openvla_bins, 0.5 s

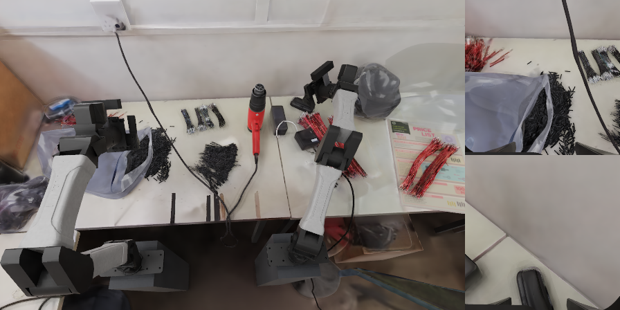R 338 -256 1058, -46 -34 82, 77 -62 17, 70. L -341 -36 781, -4 -26 96, 100 -6 3, 74. Camera 877, 1 -50 -87

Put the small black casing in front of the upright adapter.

118 131 155 125 130 128 244 128 128 128 128 128 128 255
